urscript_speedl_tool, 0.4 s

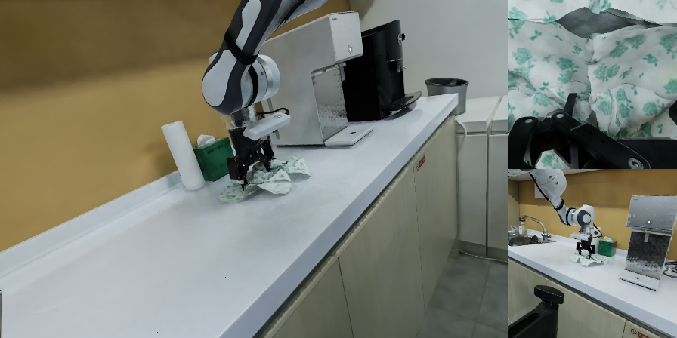R -58 267 689, 0 100 3, -70 2 -71, 83. Camera 276, -8 31 95, 97 25 0

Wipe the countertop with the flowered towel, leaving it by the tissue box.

speedl(in_tool([-0.002, -0.001, 0.000, -0.01, 0.00, 0.00]), a=5)
rq_move(0)
